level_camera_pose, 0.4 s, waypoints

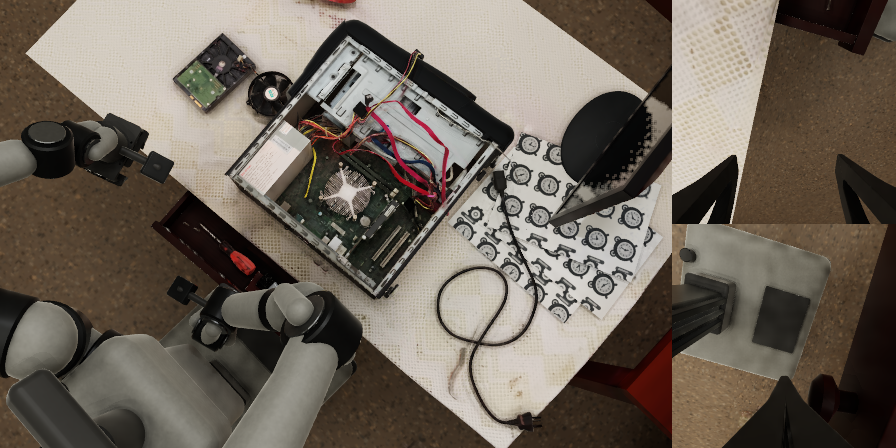R -229 1184 0, -17 98 3, 50 6 87, 0. L -374 1012 273, 0 100 -1, -42 -1 -91, 59. Camera 1128, 0 99 15, 100 0 0
R443796250483598503550506587000 L407753318500600499458499409059

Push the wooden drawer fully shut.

R448796258495599509520492598000 L406753318500600499458499409060
